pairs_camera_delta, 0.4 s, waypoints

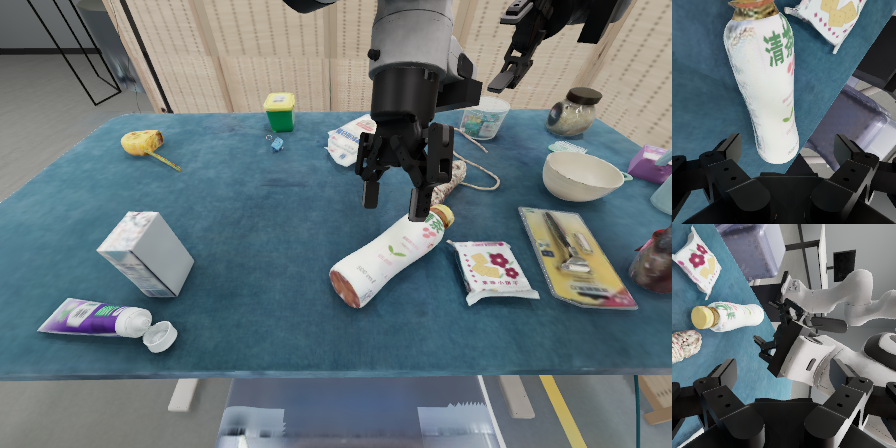R 229 -230 368, -66 71 -22, -28 -52 -81, 85. L 71 -19 343, -7 98 21, 48 22 -85, 85. Camera 339, -1 -70 -72

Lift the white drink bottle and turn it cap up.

R: position x=-12 y=-13 z=+3 rotation rx=-7.3 ry=+1.6 rz=+25.0 | L: position x=+28 y=+6 z=+12 rotation rx=+20.0 ry=-15.4 rz=+5.5 grip=+1
